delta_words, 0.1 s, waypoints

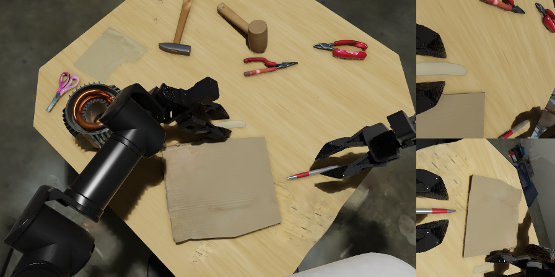R 277 757 205, -75 63 -19, -24 0 97, 32. L 53 835 345, 70 71 8, 12 0 -99, 37. Camera 845, 0 94 34, 100 0 0

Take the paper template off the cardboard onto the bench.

R left 1 down 1 near 1 tipaway 0 open 1 L up 30 tipaway 0 open 2
